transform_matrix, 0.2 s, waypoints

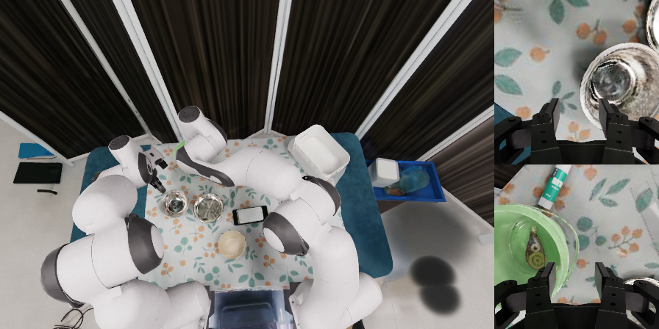R 571 186 178, 5 2 -100, -64 -77 -5, 38. L 457 376 120, -13 -11 -99, -71 -68 17, 38. Camera 70 15 1187, 41 -2 -91, -4 -100 0
right matrix: 0.766 -0.641 0.045 0.571 -0.642 -0.766 0.024 0.186 0.019 -0.048 -0.999 0.178; gripper: 0.038
left matrix: 0.693 -0.710 -0.128 0.457 -0.721 -0.683 -0.114 0.376 -0.006 0.171 -0.985 0.120; gripper: 0.038

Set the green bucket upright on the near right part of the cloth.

right matrix: 0.800 -0.600 0.018 0.576 -0.601 -0.799 0.025 0.194 -0.001 -0.031 -1.000 0.185
left matrix: 0.688 -0.716 -0.120 0.451 -0.726 -0.677 -0.119 0.374 0.004 0.169 -0.986 0.123
